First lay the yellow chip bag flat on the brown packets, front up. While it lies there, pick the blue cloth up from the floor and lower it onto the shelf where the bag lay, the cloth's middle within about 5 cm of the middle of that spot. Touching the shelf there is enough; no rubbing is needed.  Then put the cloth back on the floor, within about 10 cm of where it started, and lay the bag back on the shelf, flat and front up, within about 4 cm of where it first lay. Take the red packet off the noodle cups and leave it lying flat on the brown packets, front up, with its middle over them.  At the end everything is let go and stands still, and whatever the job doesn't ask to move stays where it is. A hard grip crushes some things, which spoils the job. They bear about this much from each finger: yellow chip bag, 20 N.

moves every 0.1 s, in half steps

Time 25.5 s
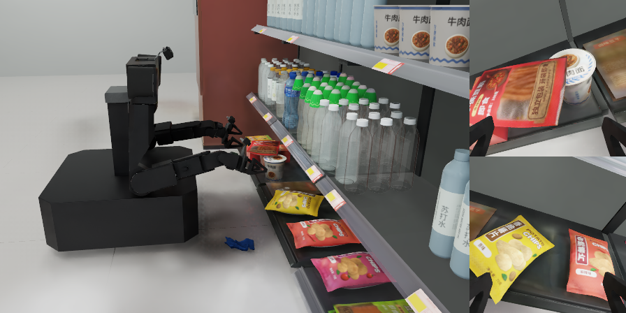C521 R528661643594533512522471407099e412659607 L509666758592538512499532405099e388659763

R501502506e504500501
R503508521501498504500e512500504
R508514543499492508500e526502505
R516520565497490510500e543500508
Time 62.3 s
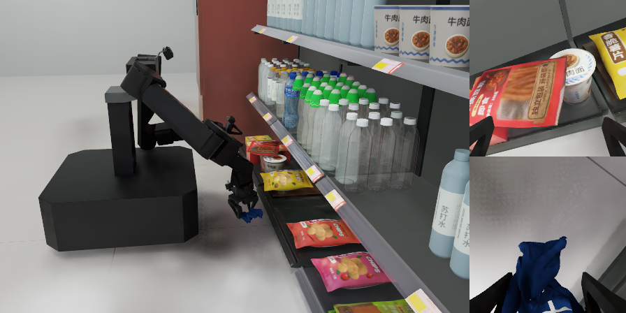C521 R509706630508599511581487557061e480601582 L509666758592538512499532405099e388659763

R547482526513526490500
R538486519509518491500
R532494514509518493500
R542492522511526491500
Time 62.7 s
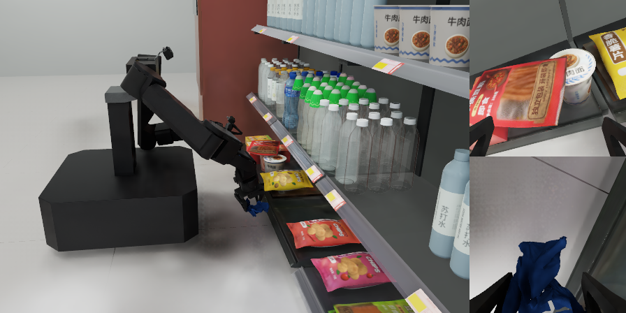C521 R517700636518597518587476543061e479601581 L509666758592538512499532405099e388659763

R534496517509520493500
R536494521509518493500
R541494528513524492500
R531498526511518493500
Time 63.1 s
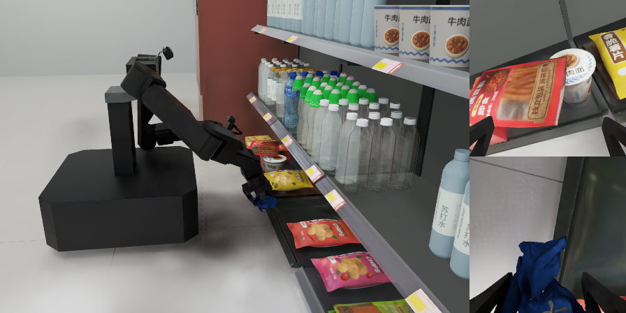C521 R527695640528593523590466527061e478602581 L509666758592538512499532405099e388659763

R532500532511518493500
R539500539513524492500
R528504532509516495500
R532512536511518495500
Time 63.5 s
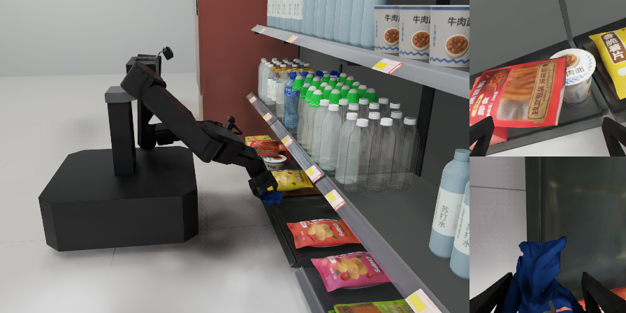C521 R535692645538589526590458512061e479605583 L509666758592538512499532405099e388659763

R546518536515526492500
R530520530510518497500
R530522534510518497500
R548522535513524492500
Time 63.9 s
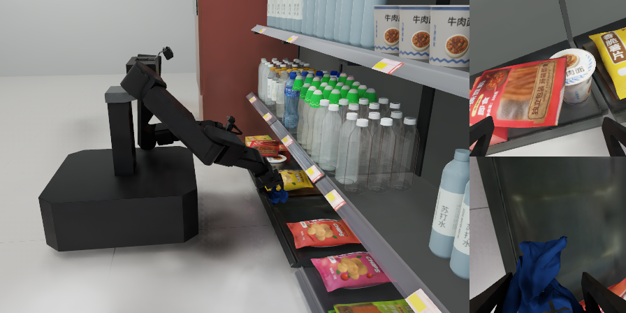C521 R545692650548583527587451494061e480609588 L509666758592538512499532405099e388659763

R532524530509518495500
R528526536510518497500
R544524534515526494500
R533526526508520497500
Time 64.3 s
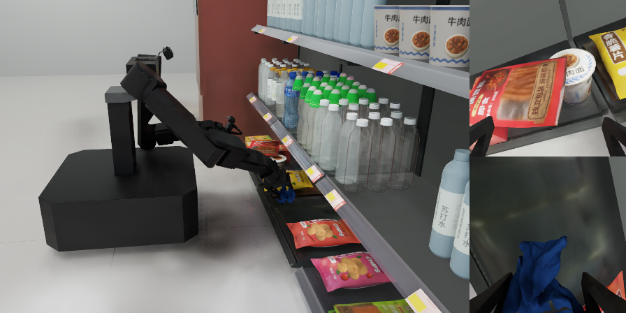C521 R555692656557577526582447477061e482614595 L509666758592538512499532405099e388659763

R530528536510518497500
R542526536513524492500
R529530528508518497500
R520544533506512501500
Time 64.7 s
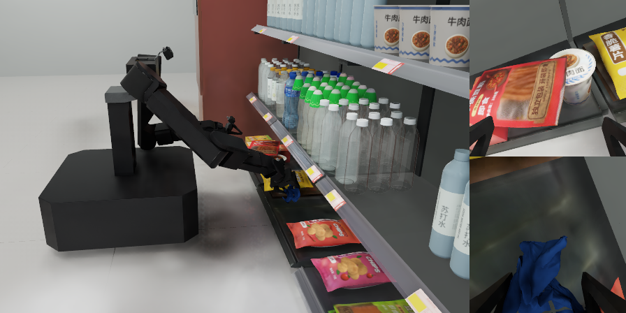C521 R563693662565572525575445463061e484619605 L509666758592538512499532405099e388659763

R531554526506514499500
R527568522502512500500
R514568520499504504500
R507560505497504504500
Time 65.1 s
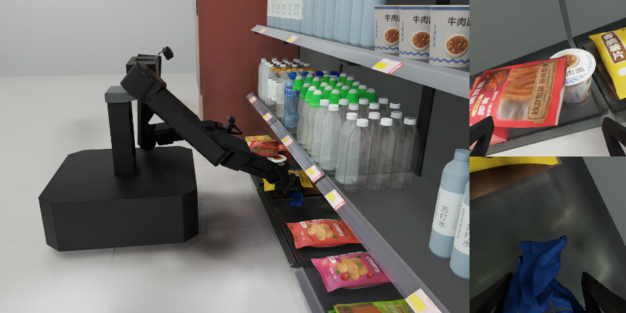C521 R569701667567570526572446457061e486622617 L509666758592538512499532405099e388659763

R503544490494506503500
R500536498494502503500
R499532510
R500530514
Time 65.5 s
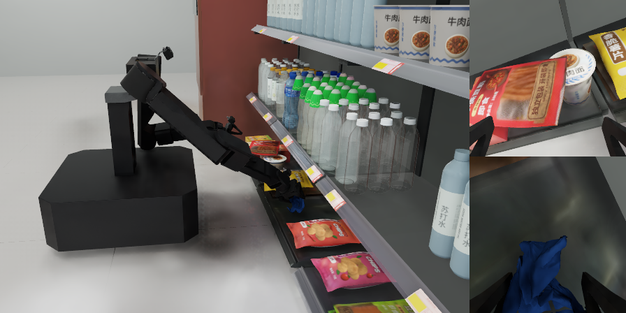C521 R570707666567571524572447456061e487623624 L509666758592538512499532405099e388659763

R502524514
R501520506
R500520502
R497524504
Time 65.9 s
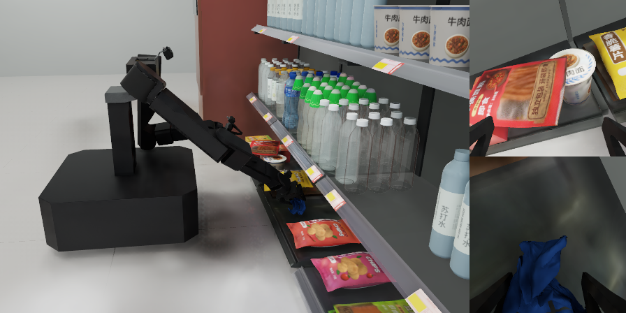C521 R571709667567570524572446456061e488623629 L509666758592538512499532405099e388659763

R497526508
R493520509
R491514505
R492510503
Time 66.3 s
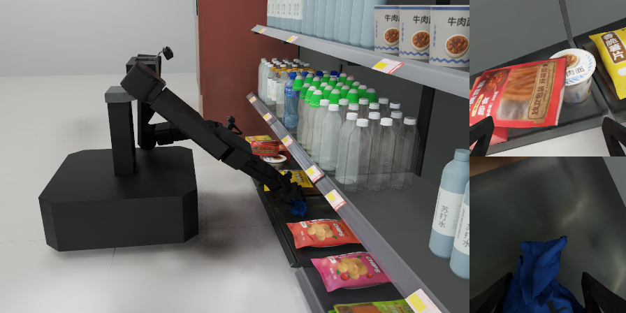C521 R571711668567570524572446456061e488623634 L509666758592538512499532405099e388659763

R491510505
R491510505
R493510505
R495508505
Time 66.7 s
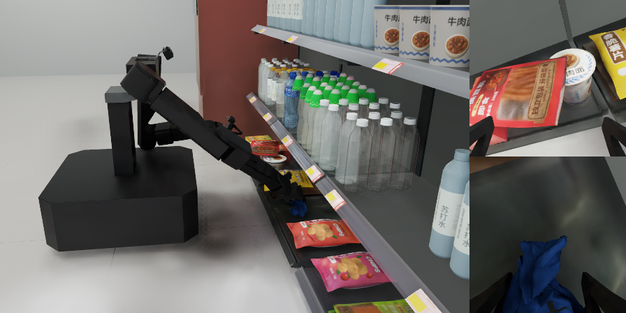C521 R571711668567571523572446457061e488623634 L509666758592538512499532405099e388659763

R496506503
R496504501
R498502502
R498502502
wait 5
R498506502
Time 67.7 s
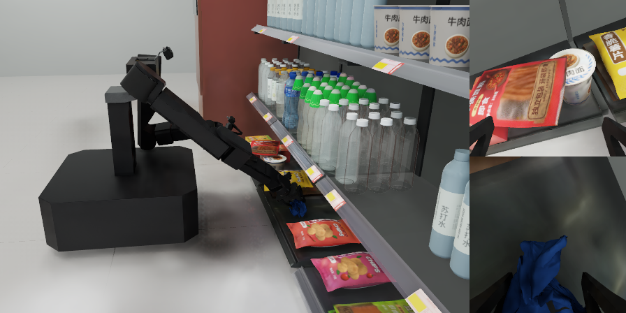C521 R571712668567571523572446457061e488623635 L509666758592538512499532405099e388659763

R498510500
R498508500
hold
R503498494
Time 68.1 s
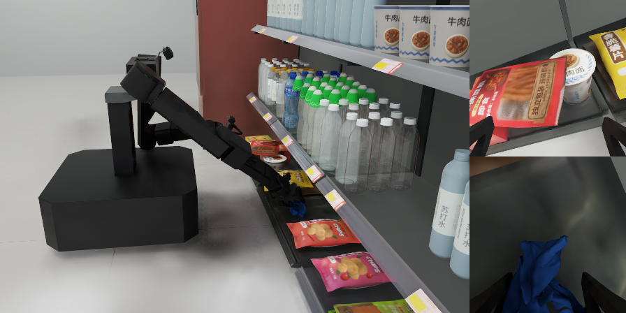C521 R570713669567571524573446457061e488623638 L509666758592538512499532405099e388659763

R503498496
R503500496
R503500496
R503500494
R503498496
R502498498
R502496498
R502498498
R502496500
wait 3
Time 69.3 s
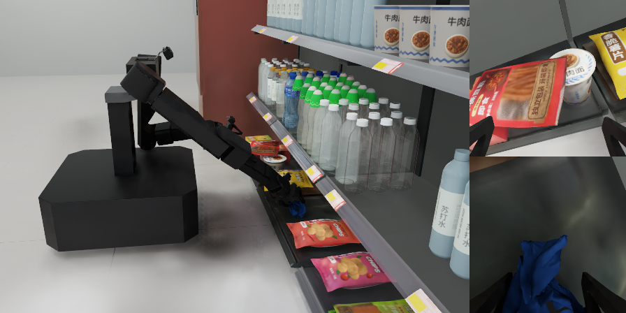C521 R570713668566571523573446457061e488623636 L509666758592538512499532405099e388659763

R494474497
R489450492
R472428484506494499500
R459418489506492501500
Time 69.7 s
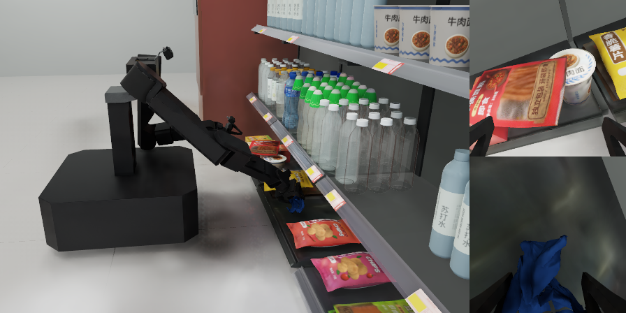C521 R568704662566573518573445459061e486622618 L509666758592538512499532405099e388659763

R445432503503480504500
R437450504499472508500
R456474500497482506500
R458484482493482505500
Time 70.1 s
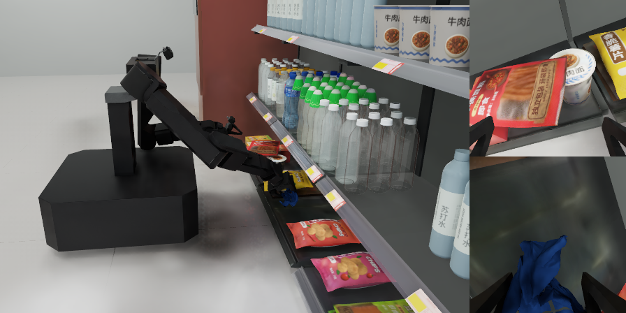C521 R558697660559577525580448471061e483618601 L509666758592538512499532405099e388659763

R445490477489476511500
R455488474489480509500
R464482465489482505500
R453480472487474506500
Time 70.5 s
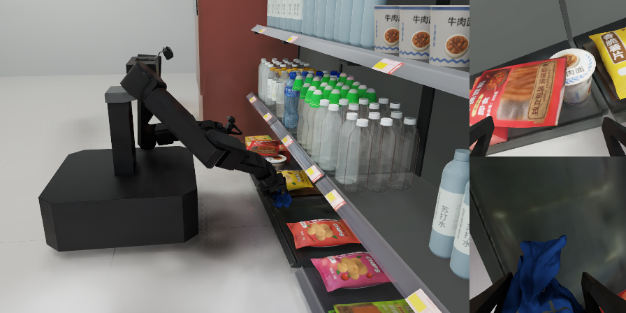C521 R547697654549583526587453487061e481614593 L509666758592538512499532405099e388659763

R458484478491478507500
R460486469489480507500
R452486469487476508500
R461484475491480507500
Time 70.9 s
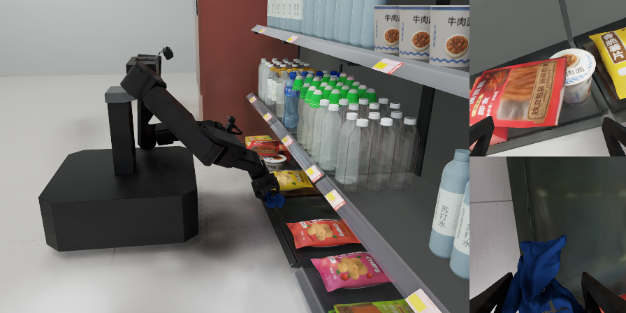C521 R537696648538589526591459505061e480609587 L509666758592538512499532405099e388659763

R464494469489480507500
R454504468485474508500
R467502477491482507500
R467512472491482507500
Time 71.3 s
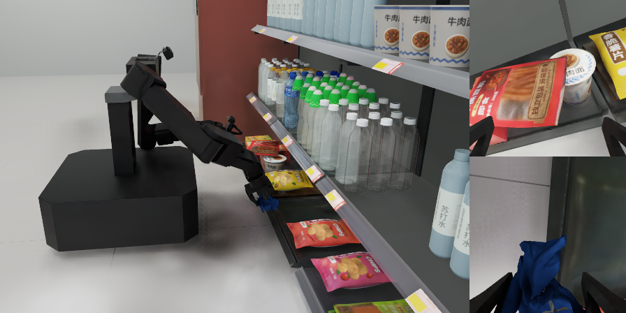C521 R528699642529593523591466522061e479605583 L509666758592538512499532405099e388659763

R464520469487474508500
R471516472489482507500
R472518470489484509500
R462522465485476510500
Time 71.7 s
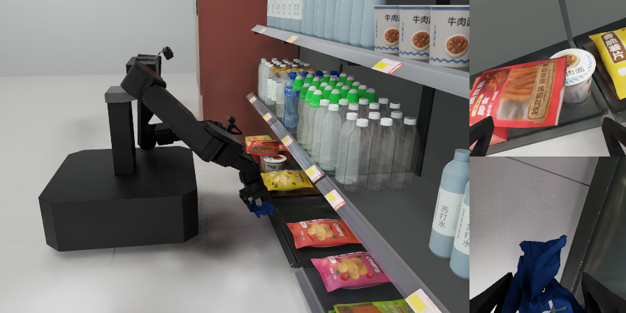C521 R521703637519596519588475539061e480604583 L509666758592538512499532405099e388659763

R474518470489484507500
R470520470489482509500
R463524463485476510500
R472520470489484507500
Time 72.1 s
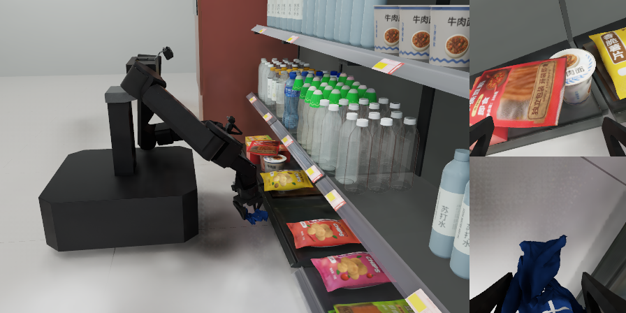C521 R513709631510599512583485554061e480603584 L509666758592538512499532405099e388659763

R471520472489482509500
R462526465485474510500
R471522474489482509500
R474530482491486507500
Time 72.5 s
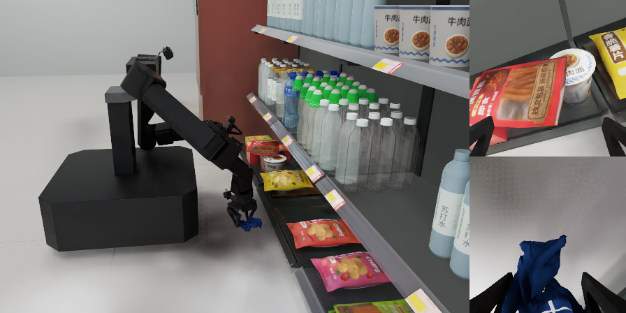C521 R506713624503600504575495566061e481604586 L509666758592538512499532405099e388659763

R472542482489482507500
R469564494493488507500
R473572505495496505500
R479564503
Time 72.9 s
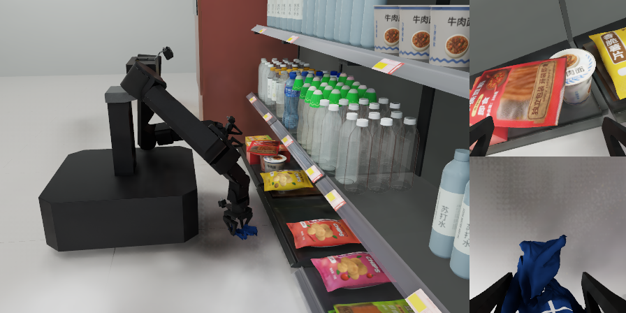C521 R501723623499600501570500571061e482609590 L509666758592538512499532405099e388659763

R490552503
R498542502
R496538499
R494534503
